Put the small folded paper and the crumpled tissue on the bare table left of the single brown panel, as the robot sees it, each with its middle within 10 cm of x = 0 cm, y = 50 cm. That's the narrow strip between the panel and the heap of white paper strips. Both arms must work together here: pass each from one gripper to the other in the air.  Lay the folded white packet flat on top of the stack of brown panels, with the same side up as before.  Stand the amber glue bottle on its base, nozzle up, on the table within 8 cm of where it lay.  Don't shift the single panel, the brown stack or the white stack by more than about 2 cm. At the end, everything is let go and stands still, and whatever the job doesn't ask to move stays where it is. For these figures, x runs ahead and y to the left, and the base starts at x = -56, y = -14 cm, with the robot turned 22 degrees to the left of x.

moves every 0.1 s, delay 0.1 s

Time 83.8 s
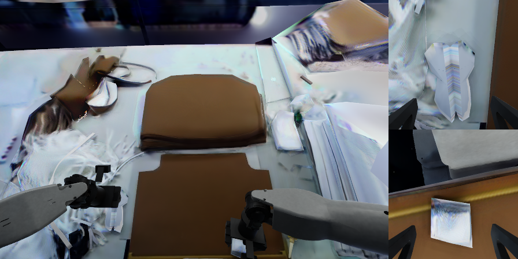C558 R541695252491589454402500519079e645616246 L425684289500599511600500500075e361576213 E500558

R500507497
R500506497
R499506497
R499507497
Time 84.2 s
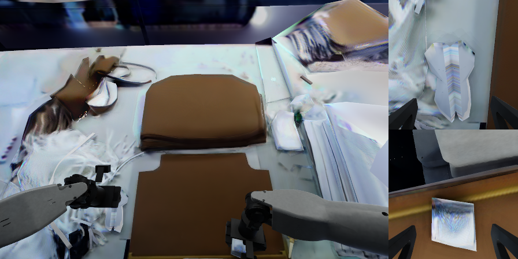C558 R542697251491589454402501520079e645616246 L425684289500599511600500500075e361576213 E500558

R499506498
R499506497
R499506497
R499505497
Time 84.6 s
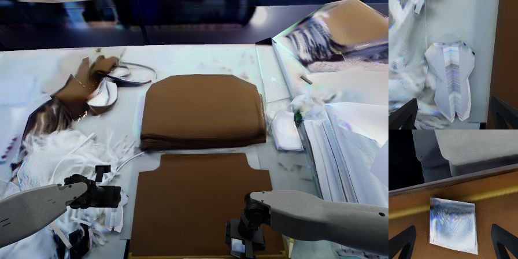C558 R542700252491589454402501520079e645617246 L425684289500599511600500500075e361576213 E500558

R499506497
R499507497
R499506498
R499505497
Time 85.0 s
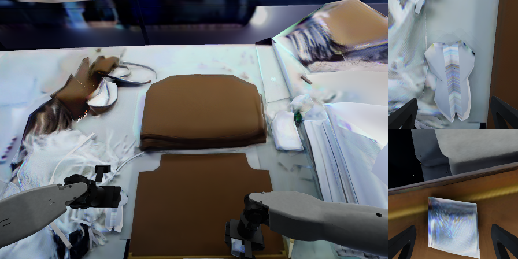C558 R542702252491589454402501520079e644618246 L425684289500599511600500500075e361576213 E500558

R498506497
R499506497
R499506497
R499507497
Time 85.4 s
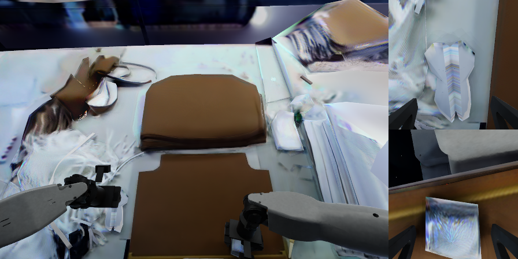C558 R542704252491589454402501519079e643618246 L425684289500599511600500500075e361576213 E500558

R500500500
R500500500
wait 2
R499499500500500500494
R499497500500500500494
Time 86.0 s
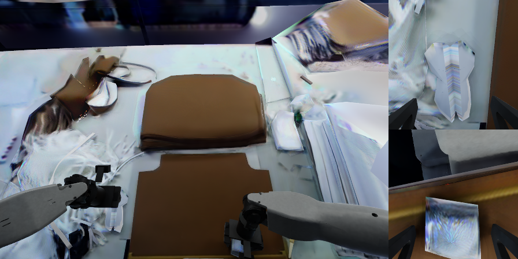C558 R542704252492588454402501519078e643619246 L425684289500599511600500500075e361576213 E500558

R500498499500500500488
R499498499500500501488
R499499499500500501488
R499499500500500500488
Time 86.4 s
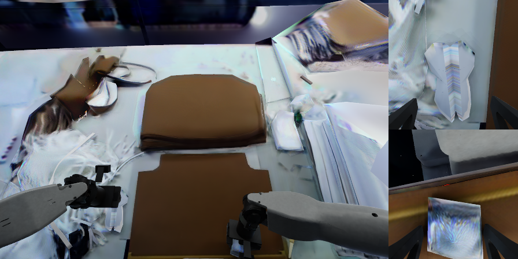C558 R541704251492588454402501519060e643619246 L425684289500599511600500500075e361576213 E500558

R500499500500500500488
R500499499500500500488
R500499499500500500488
R500499500500500500488
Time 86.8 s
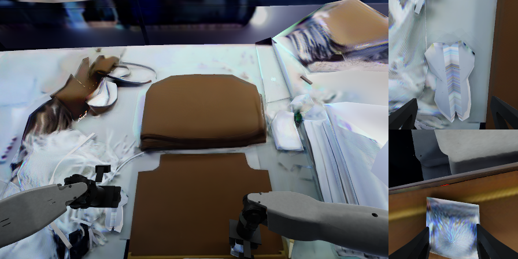C558 R541704251492588454402501519045e643619246 L425684289500599511600500500075e361576213 E500558

R500499500500500500488
R500499499500500500494
R499488498499501502494 L505497502500500496515
R498477497498502504494 L510494505501501492514
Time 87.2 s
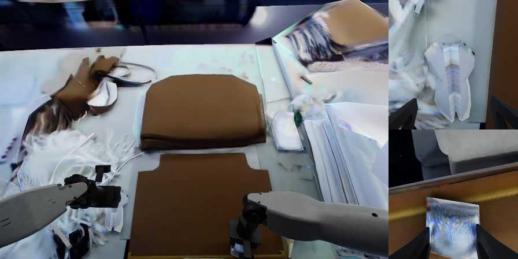C558 R541704251491588454402500519045e644618246 L425684289502599510600498500078e361576214 E500558

R498467502497503506504 L516491509502501488509
R499464509496505508500 L519488513503502487500
R500474509497504506500 L514491510502501490500
R498478517497505508500 L516491509502501489500
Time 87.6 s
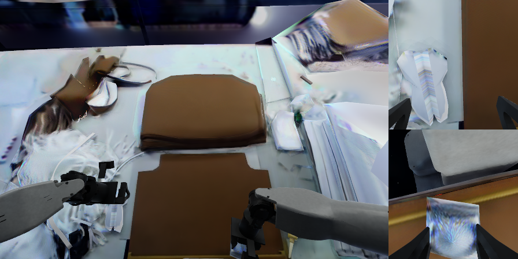C558 R539692252481585450403492524045e647615245 L433681292519597512598481498088e361574214 E500558

R493477521495506511500 L523488513503502484500
R491476527494508513500 L526486516503503482500
R493479535495509513500 L524487517503502483500
R497489522497505508500 L515492511502501489500
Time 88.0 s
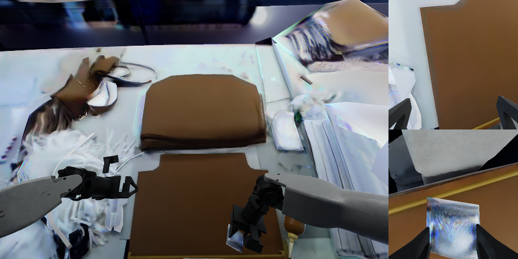C558 R535683260463576447408478533045e650611245 L443676296541590514591459494088e361574215 E500558

R496490519496505508500 L517493509502501489500
R492486523494506511500 L522490511503502485500
R493488520496505508500 L517492510502501489500
R495489524497505507500e497503500 L517492511502501489500
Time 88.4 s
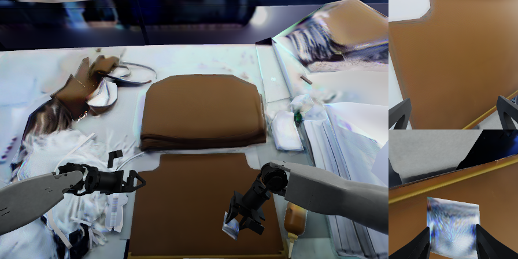C558 R532678270447566447416468544045e651610246 L452672300559579516581442490088e362579214 E500558

R490484526495507511500e496504500 L523489513502502485500
R491487518495505509500 L517492511502501488500
R492491518495505509500 L518492511502501488500
R489486522494506512500 L523489512503502485500e508519504
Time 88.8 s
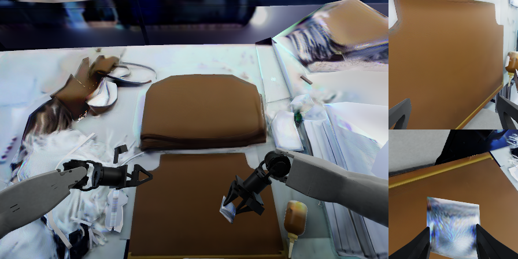C558 R530673278436556447424461551045e650611247 L460668303572567516569429487088e364586214 E500558

R490488519496505509500 L517493511502501489500e506514505
R492488522497505508500 L519491512503501489500
R489483525495506512500 L522486516504501485500
R490487518496505509500 L517492512502500489500
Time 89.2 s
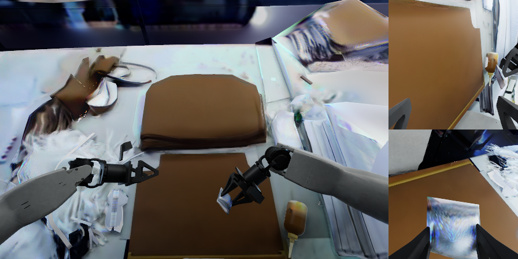C558 R526667286424541450435454561045e648612248 L468664308584551516554418483088e367592215 E500558

R491488522496505509500 L520492510501501488500
R489484526494506512500 L523490511502502484500
R490488520496505509500 L517492511502501488500
R490487522497505509500e488511500 L520492511502501488500e511517510
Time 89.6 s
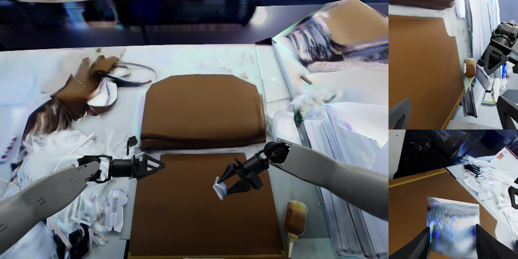C558 R523663296415527454447450569045e645615250 L476660312592535516537409480088e372602217 E500558

R489482526495506512500e486514499 L523489512503502485500e514519513
R490487520495506509500 L516491514503501489500
R489492514495505509500 L519488516503500488500
R488487520494506512500 L523488513503502485500
